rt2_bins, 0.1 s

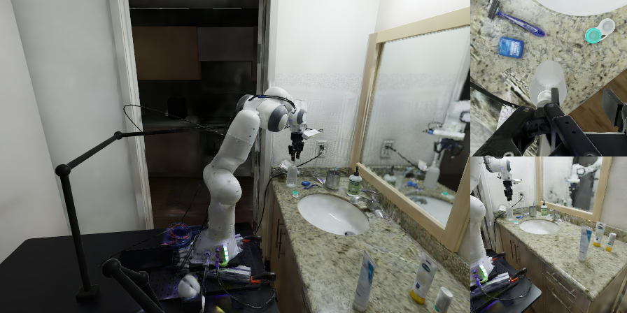R 490 451 211, 1 -1 -100, -79 -61 -1, 50. Camera -60 -880 704, 13 94 -33, 99 -13 0

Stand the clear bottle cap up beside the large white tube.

0 128 132 128 128 128 132 111
